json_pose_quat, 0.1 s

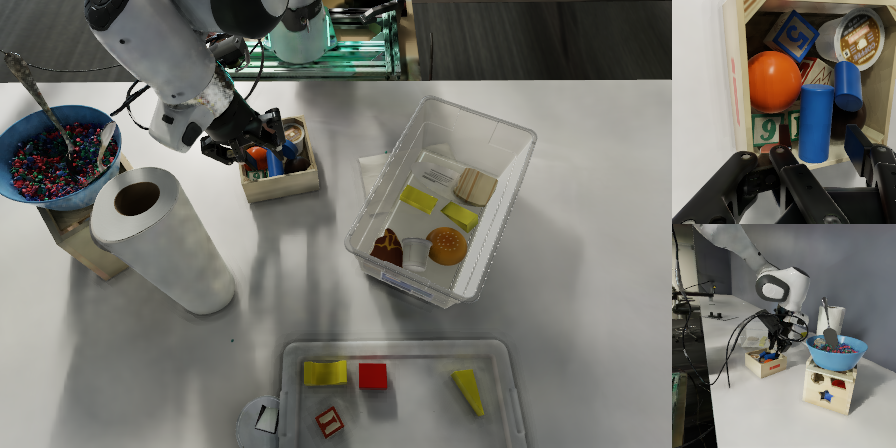R 470 -22 78, -11 31 -94, -18 93 33, 46. Camera 918 110 670, -48 -2 -88, -1 100 -1
{"arm": {"position": [0.470, -0.022, 0.078], "rotation": [0.040, 0.100, -0.981, -0.162], "gripper": 0.046}}

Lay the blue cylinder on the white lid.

{"arm": {"position": [0.471, -0.015, 0.064], "rotation": [0.025, 0.094, -0.982, -0.162], "gripper": 0.047}}
